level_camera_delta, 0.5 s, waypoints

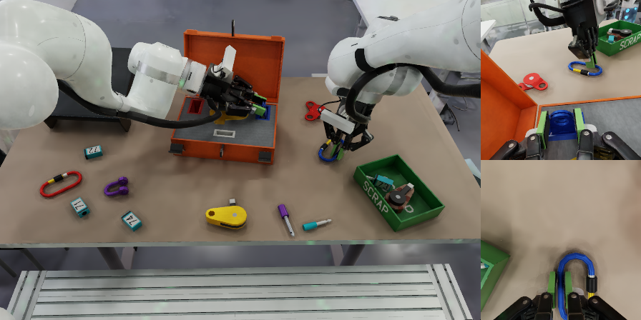R 263 697 644, -16 97 -20, -77 0 63, 8. L 65 630 750, 93 36 -10, -11 2 -99, 30. Camera 713, 1 75 66, 100 -2 0

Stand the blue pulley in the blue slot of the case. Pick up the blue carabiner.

R500500500500500500492 L500508500500500500470
